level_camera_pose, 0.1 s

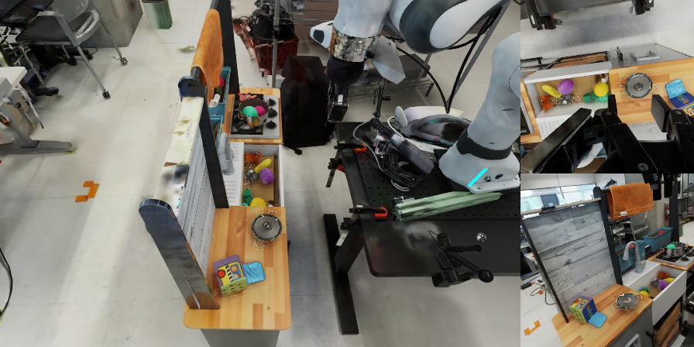R 177 466 568, -2 100 0, -14 0 -99, 42. Camera 895, 1 77 64, 100 -1 0
R544617392498600500486500401042

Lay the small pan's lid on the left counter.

R540625390498600501486500401042
